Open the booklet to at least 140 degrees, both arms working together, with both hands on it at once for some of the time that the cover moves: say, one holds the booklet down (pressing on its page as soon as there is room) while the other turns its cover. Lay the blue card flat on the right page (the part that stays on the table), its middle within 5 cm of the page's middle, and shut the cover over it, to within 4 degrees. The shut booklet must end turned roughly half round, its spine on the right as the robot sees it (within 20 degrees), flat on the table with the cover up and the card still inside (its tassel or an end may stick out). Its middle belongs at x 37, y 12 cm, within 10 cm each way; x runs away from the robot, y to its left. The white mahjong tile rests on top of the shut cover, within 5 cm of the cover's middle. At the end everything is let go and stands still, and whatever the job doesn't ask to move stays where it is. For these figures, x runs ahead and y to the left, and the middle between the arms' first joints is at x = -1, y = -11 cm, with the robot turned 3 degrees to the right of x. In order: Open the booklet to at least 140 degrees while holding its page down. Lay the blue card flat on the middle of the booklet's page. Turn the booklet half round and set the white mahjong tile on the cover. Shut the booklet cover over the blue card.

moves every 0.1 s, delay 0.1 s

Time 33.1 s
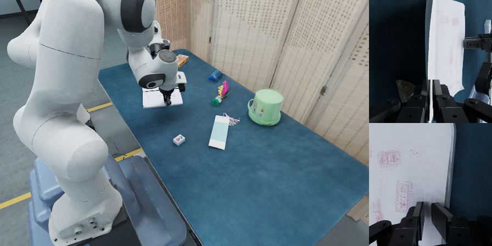C543 R478663472489593536528537412012e456525381 L460654533514551415508414450003e391553510

R525469464496484494509 L498500498
R523479464495484495510 L498500498
R524486463495483495509 L498500498
R522488467495484495509 L498500498
R526488466495484495510 L498500498
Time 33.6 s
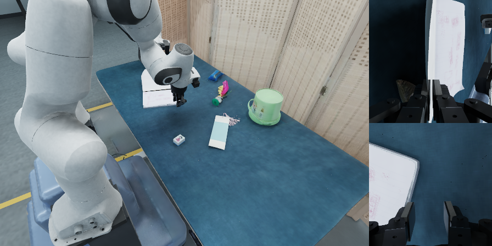C543 R491659461488595528549530418030e457520374 L460654533514551415508414450003e391553510

R529486466495484495510 L498500498
R525484470496485496509 L498500498
R528483471496485496510 L498500498
R530483471496484495509 L498500498
R527483474496485495509 L498500498
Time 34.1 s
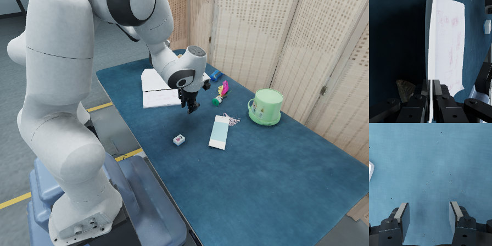C543 R503661450489597520566522428048e460520372 L460654533514551415508414450003e391553510

R529484473496484495510 L498500499
R530484472496483495509 L498500499
R527485475496485496509 L498500499
R529486474496485496510 L498500499
R531487473495484495510 L498500499
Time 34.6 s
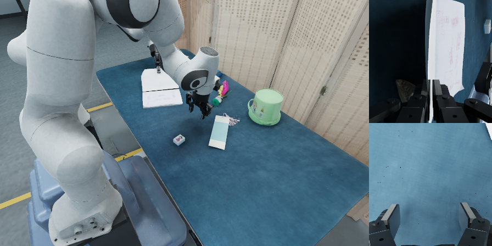C543 R515660439491599512580515442057e463520369 L459654533514551415508414450003e391553510

R528488476496486495509
R530489475495485495510
R530490476495485496509
R529491478495486496509e508499489
R521492485497490497500 L499499502
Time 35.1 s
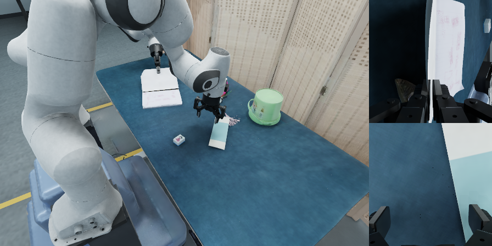C543 R527659429495600505591507459076e466520367 L459654532513551415508414450003e391552510

R518493489498492497509 L500499502
R514494491498493498509
R512493493498493498509
R511493494498494498500
R510492495498495498500
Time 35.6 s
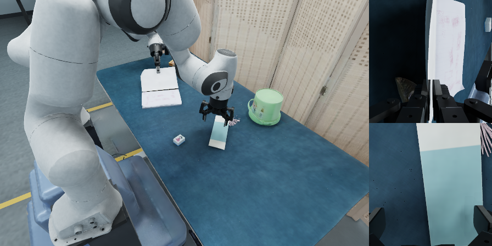C543 R533660425497600502595503468085e468521365 L459654532513551415508414450003e391552510

R510492495498495498500
R510492495498496498500
R510492494498496498500
R510492494498496498500
R508491495499497499500
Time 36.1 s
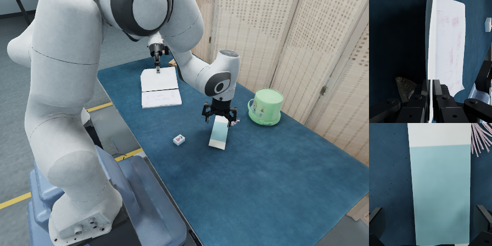C543 R536660422499600501596501474085e469521365 L459654533513551415508414450003e391552510

R505491497
R503491499
R502491500
R501491501
R501491501
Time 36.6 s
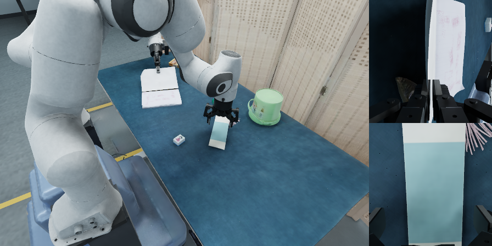C543 R537660422499600500597501475085e470521365 L459654533513551415508414450003e391552510

R500491501
R499493500
R498494499
R497495499
R497495499
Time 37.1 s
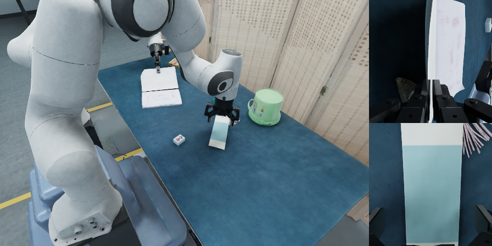C543 R538659422499600500597501476085e470521365 L459654533513551415508414449003e391552510

R497496499
R497497498
R497499498
R497500497
R498501498
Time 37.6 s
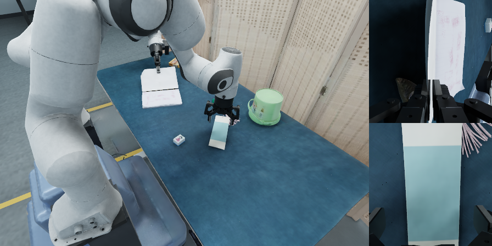C543 R538658422499600500597501475085e469521364 L459654533513551415508414449003e391552510

hold
hold
hold
hold
R504509503500501499500
R506517505
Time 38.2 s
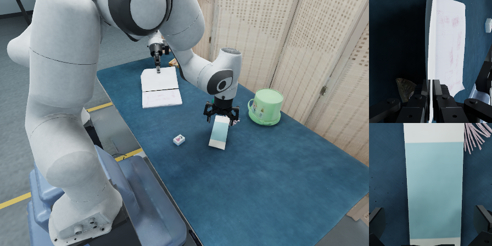C543 R537658422499600500597501475085e469521364 L459654533513551415508414449003e391552510

R507522506
R507527506
R508529506
R508528506500501499500
R509525506
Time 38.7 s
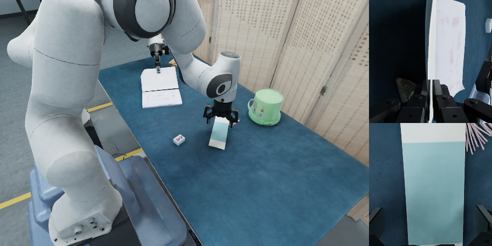C543 R537663421500600500597500474085e471522365 L459654533513551415508414449003e391552510

R509522507
R510518507
R510517507
R510518507
R510518507
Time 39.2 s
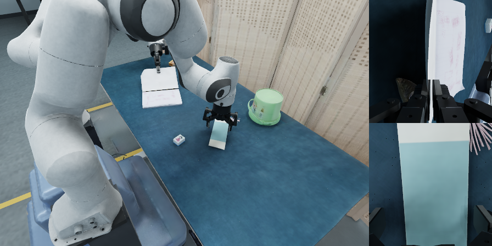C543 R537666422500600500596500473085e472524367 L459654533513551415508414449003e391552510

R510516506
R510514506
R510512506
R510511506
R509511506
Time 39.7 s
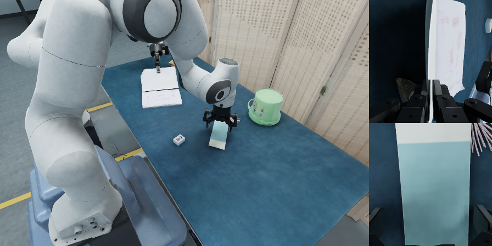C543 R537668422500600500596500473085e474526367 L459654533513551415508414449003e391552510

R508511505
R506509504
R503505503
R501501502
R499498501
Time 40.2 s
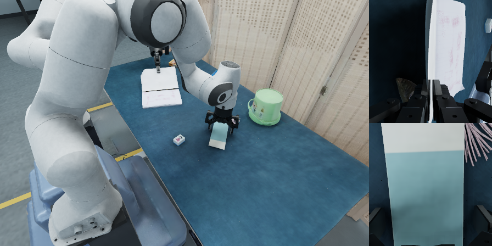C543 R540671423500600500596500473085e475528369 L459654533513551415508414449003e391552510

R498496500
R498496499
R498496498
R499496497
R498496498
R498496498
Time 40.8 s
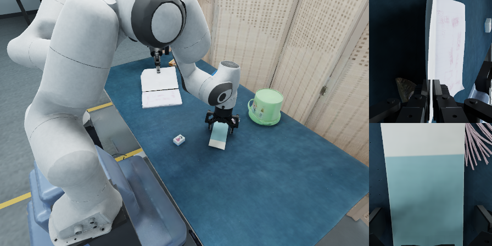C543 R540671424501600500596499473085e475529370 L459654533513551415508414450003e391552510

R498496498
R497497498
R497498498
R497499497
R497500498
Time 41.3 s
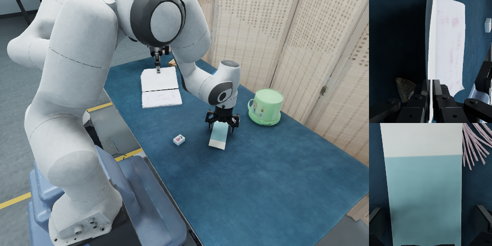C543 R540670424501600500596499473085e475528369 L459654533513551415508414450003e391552510

R497500498
hold
hold
hold
hold
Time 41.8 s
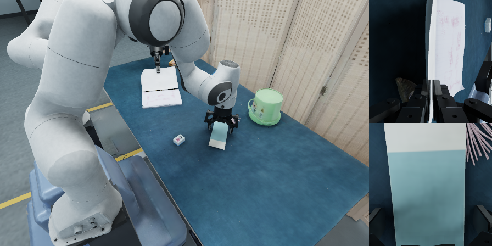C543 R539670423501600500596499473085e475528369 L459654533513551415508414450003e391552510

hold
R501500501501500500493
R501501501501500500493
R501501501501500500489
hold
R501501501501500500493
hold
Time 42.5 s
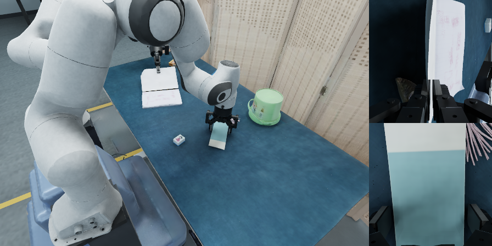C543 R539670423501600500596499473074e475528369 L459654533513551415508414450003e391552510

R501501502501500500494
hold
R500501502500500500495
R500501502
R500502501500500500487
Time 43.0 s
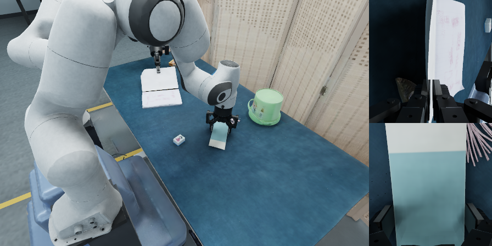C543 R539670423501600500596499473066e475528369 L459654533513551415508414450003e391552510

R501502501500500500489
R501502501500500500479
R500502501500500500481
R500502501500500500481
R500502501500500500481
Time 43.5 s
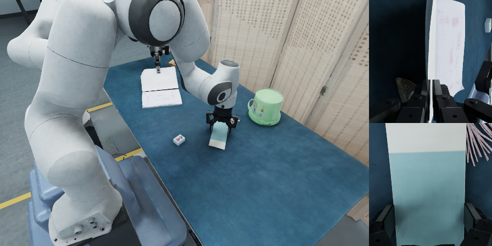C543 R539670423501600500596499473064e474527369 L459654533513551415508414450003e391552510

R500496501
R500489501
R500479501
R500468501
R499459501
R498454499
R496464498
R495475497
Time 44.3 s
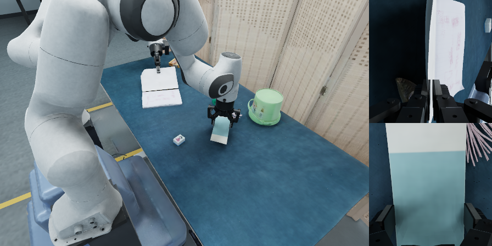C543 R541660425502600501596498473064e472524367 L459654533513551415508414450003e391552510

R494487496
R493495495
R493497495
R494496495
R495495497
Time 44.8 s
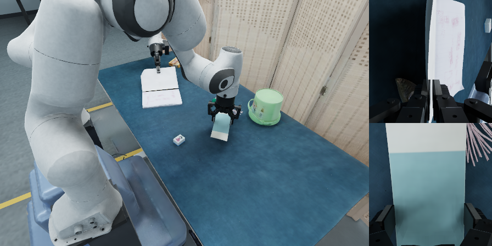C543 R540658424501600500596499473064e470522365 L459654533513551415508414450003e391552510

R497494498
R498495499
R499496499
hold
hold
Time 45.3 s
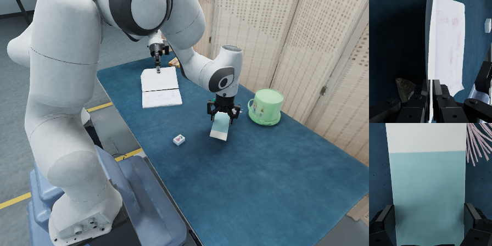C543 R539656424501600500596499473064e469521364 L459654533513551415508414450003e391552510

R500502500
R501502500
R501502501
R501502501
R501502501
R501502501
R501502501
R501502501
R501501501
R501501501
R501501501
R501502501
R501501501
R490501510500505500490
R480501520500510500490
R469501529500514500490
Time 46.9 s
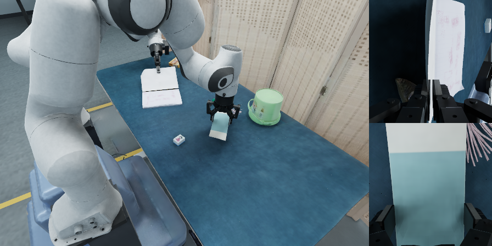C543 R538656425500600500596500471064e468521365 L459654533513551415508414450003e391552510

R462501534500517500490
R459501535500518500490
R469500526500515499490
R471499523499515499490
R472499523499516499490
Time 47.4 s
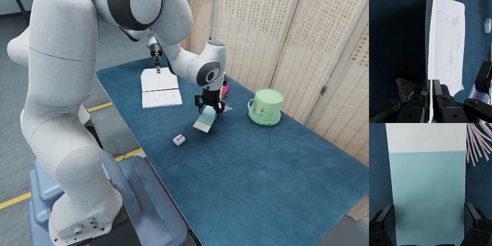C543 R524657437499600500589501454064e464521370 L459654533513551415508414450003e391552510

R469498525499518499490
R474498521499515499490
R473498522499515499490
R472498523499516498490
R470498526499518498490
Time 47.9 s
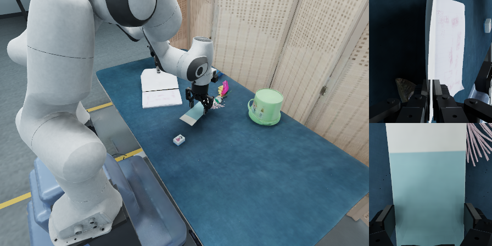C543 R513657447499600501579501439064e460521373 L459654533513551415508414450003e391552510

R476498522499515498490
R475498525500515499490
R475498527500516499490
R473498530499518499490
R479499526499515498490
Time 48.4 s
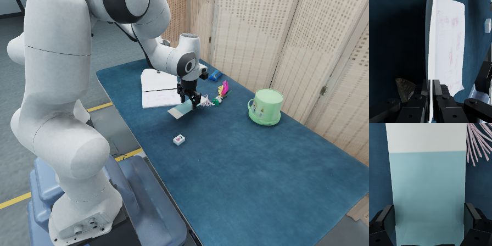C543 R501656456499600501567501426064e455521376 L459654533513551415508414450003e391552510

R476501528499515499490
R475502529498517499490
R472503531498518499490
R478503526498515499490
R477503528498515499490
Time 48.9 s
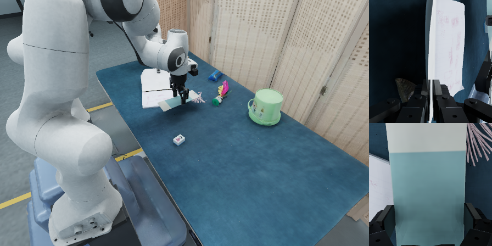C543 R489656466500600502552502415064e450522380 L459654533513551415508414450003e391552510

R476502529498516499490
R473502532498518499490
R478502528498515499490
R476502529498515499490
R475502530498517499490e491513517
